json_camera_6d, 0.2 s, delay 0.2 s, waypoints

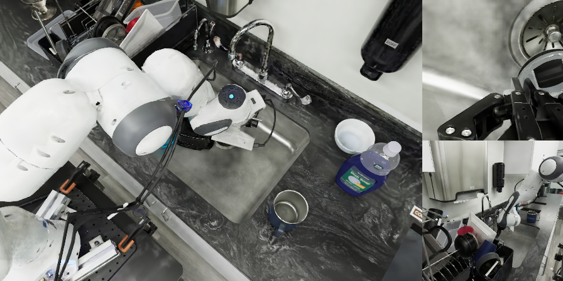R 110 -60 1145, 17 16 97, -94 -27 21, 9. Camera 899, 0 -45 -89
{"arm": {"position": [0.110, -0.060, 1.145], "rotation": [-0.296, 0.949, -0.105, -0.940, -0.270, 0.206], "gripper": 0.009}}

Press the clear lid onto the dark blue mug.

{"arm": {"position": [0.107, -0.062, 1.139], "rotation": [-0.294, 0.950, -0.100, -0.941, -0.270, 0.205], "gripper": 0.000}}
